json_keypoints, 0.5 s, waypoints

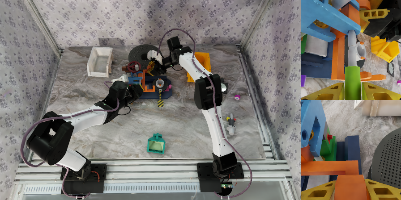R 501 6 106, 0 85 -52, 100 -1 -2, 20. L 357 56 139, 72 -52 -47, 1 -67 74, 13. Camera -161 -6 947, 49 1 -87, -1 -100 -1
{"right": {"points": [501.4, -96.1, 168.8, 481.4, 6.6, 106.7, 521.3, 6.1, 105.9]}, "left": {"points": [270.6, 118.3, 194.7, 356.8, 45.3, 151.0, 356.6, 67.6, 126.1]}}

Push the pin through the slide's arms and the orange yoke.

{"right": {"points": [501.3, -96.7, 171.0, 488.4, 6.4, 109.6, 514.2, 6.2, 109.3]}, "left": {"points": [272.2, 116.1, 193.1, 357.9, 47.8, 143.3, 357.7, 61.4, 128.4]}}
